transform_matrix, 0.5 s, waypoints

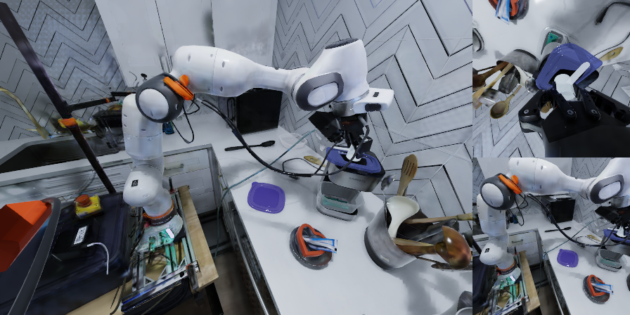R 678 -328 286, 40 -20 -89, 45 90 0, 43. Camera 117 -560 592, 35 74 -58, 90 -44 -2
matrix: -0.800 0.446 0.402 0.678 0.398 0.895 -0.201 -0.328 -0.449 -0.001 -0.894 0.286; gripper: 0.043

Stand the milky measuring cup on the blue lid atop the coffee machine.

matrix: -0.793 0.440 0.422 0.677 0.390 0.898 -0.204 -0.326 -0.469 0.002 -0.883 0.282; gripper: 0.002
